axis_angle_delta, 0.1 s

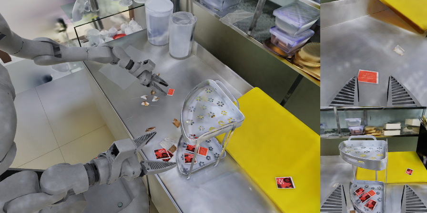R 330 -258 318, 92 0 -38, -2 -100 -3, 119. L 636 185 39, 58 -49 -65, -64 -76 0, 63. Camera 126 -553 983, 34 53 -78, 84 -54 0

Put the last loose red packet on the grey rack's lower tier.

left position: 1.1 1.2 0.1; rotation: -0.21 -0.97 -0.13 0.4; gripper: 6.5
